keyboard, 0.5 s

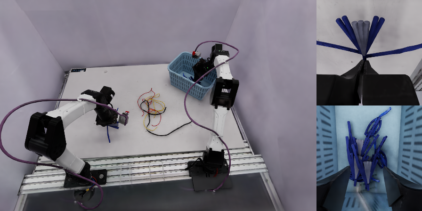R 245 765 756, -54 75 38, 61 3 79, 60. L -304 791 419, 5 100 0, 0 0 -100, 3. Camera 864, -1 82 57, 100 1 0

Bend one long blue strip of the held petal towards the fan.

R> d2 r80 s9 i7 j12 x1 L> d52 r40 w27 k5 q13 l8 x3
